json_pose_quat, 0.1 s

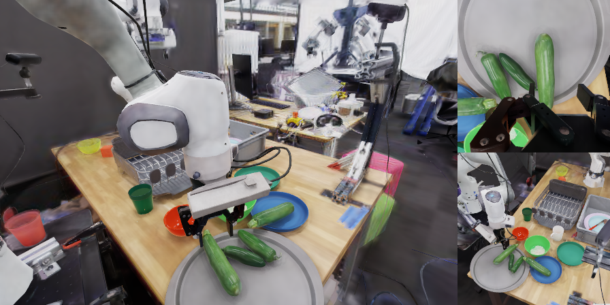R 415 -187 119, 0 -1 -100, -98 22 0, 65. Camera 238 -521 502, 50 75 -43, 81 -58 -5
{"arm": {"position": [0.415, -0.187, 0.119], "rotation": [0.004, 0.625, -0.781, 0.003], "gripper": 0.065}}

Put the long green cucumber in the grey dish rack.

{"arm": {"position": [0.420, -0.188, 0.114], "rotation": [0.000, 0.646, -0.764, 0.000], "gripper": 0.066}}
